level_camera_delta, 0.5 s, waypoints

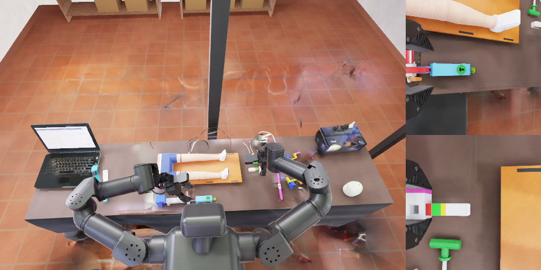R 364 1284 551, 8 100 -1, -5 1 100, 44. L -73 1200 377, 51 86 2, 5 0 -100, 55. Camera 1339, 0 84 54, 100 0 0

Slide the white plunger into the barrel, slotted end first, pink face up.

R499396505502500500489 L500500500500500500501
